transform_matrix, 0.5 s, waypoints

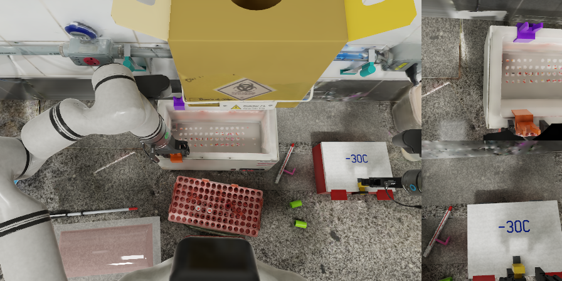R 249 -427 144, 15 1 -99, 1 -100 0, 37. L 312 99 190, -1 -12 -99, 2 -99 12, 43. Camera 149 5 845, 29 0 -96, 1 -100 0
right matrix: 0.989 0.009 0.145 0.249 0.008 -1.000 0.006 -0.427 0.145 -0.004 -0.989 0.144; gripper: 0.037
left matrix: 1.000 0.020 -0.008 0.312 0.019 -0.993 -0.120 0.099 -0.010 0.119 -0.993 0.190; gripper: 0.043

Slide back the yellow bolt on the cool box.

right matrix: 0.989 0.007 0.145 0.249 0.007 -1.000 0.005 -0.427 0.145 -0.004 -0.989 0.144; gripper: 0.036
left matrix: 1.000 0.021 -0.011 0.311 0.019 -0.993 -0.118 0.099 -0.014 0.117 -0.993 0.235; gripper: 0.046
